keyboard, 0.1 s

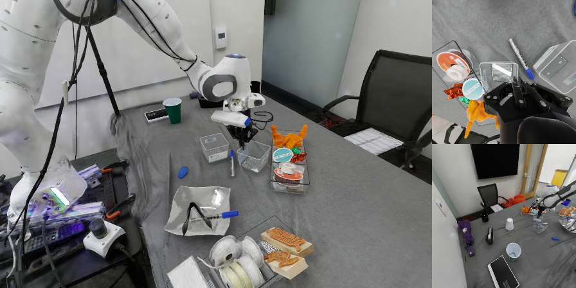R 71 530 745, 7 100 -4, -79 8 61, 6. Camera 608, -4 57 82, 100 7 0

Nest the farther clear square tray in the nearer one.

> x6
